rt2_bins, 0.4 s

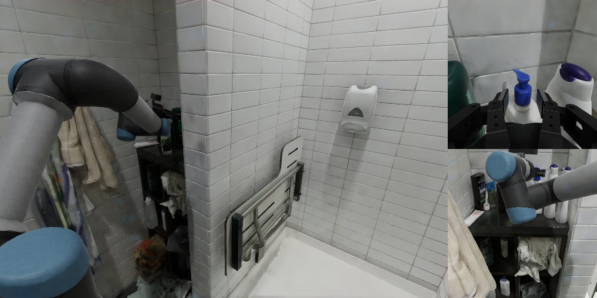R 752 317 317, 81 -50 -30, -52 -85 0, 38. Camera -98 -383 536, 83 45 -34, 48 -88 0

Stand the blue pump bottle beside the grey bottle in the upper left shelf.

0 134 124 125 128 127 128 138
